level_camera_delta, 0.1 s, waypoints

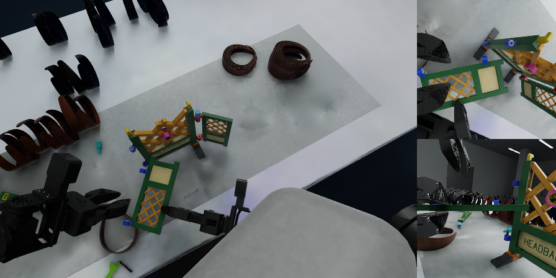R -120 726 84, -95 17 26, 20 98 9, 10. L -221 650 101, 40 85 34, 85 -21 -47, 32. Camera 872, 0 93 38, 100 0 0

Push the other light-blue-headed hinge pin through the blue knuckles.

R504498504487504508490 L474501494500505502501
